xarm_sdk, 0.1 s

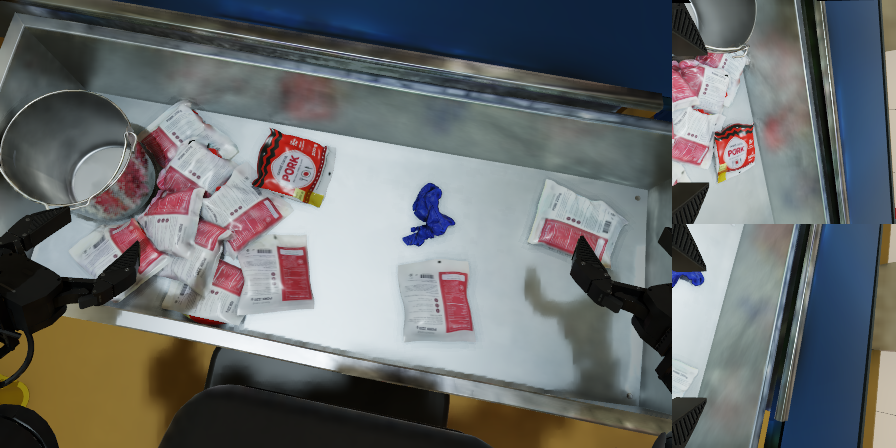R 377 -337 357, 78 23 -58, 29 -96 1, 108. L 261 340 337, 77 -21 -60, -25 -97 2, 108. Camera 159 3 991, 24 5 -97, 19 -98 0
right.set_servo_cartesian([377.4, -336.5, 357.0, 179.2, -54.5, 17.5])
right.set_gripper_position(850)
left.set_servo_cartesian([260.9, 340.1, 336.6, 178.1, -53.3, -13.1])
left.set_gripper_position(850)

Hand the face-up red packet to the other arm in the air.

left.set_servo_cartesian([266.5, 335.3, 333.0, 180.4, -52.8, -15.9])
